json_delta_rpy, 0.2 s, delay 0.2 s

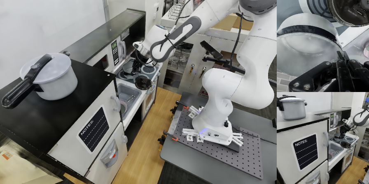R 537 -74 76, 39 28 -88, -58 82 1, 5. Camera 181 531 691, 30 -59 -75, -89 -46 0

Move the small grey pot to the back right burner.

{"arm": {"position": {"x": 0.1, "y": 0.4, "z": 0.0}, "grip": 0.00}}
